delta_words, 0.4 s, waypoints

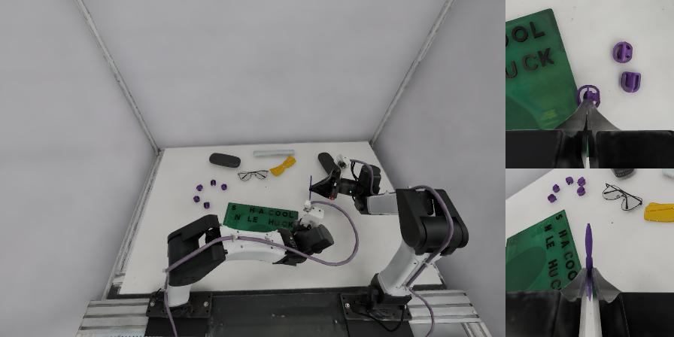R 214 694 487, -91 10 39, 40 33 85, 6. L 161 755 316, 33 65 68, 90 -1 -44, 1. Camera 825, -2 76 65, 100 3 0

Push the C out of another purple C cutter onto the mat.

R left 1 up 3 near 3 ccw 1 close 6 L right 45 up 5 near 38 tipaway 1 cw 4 tipright 1 close 1
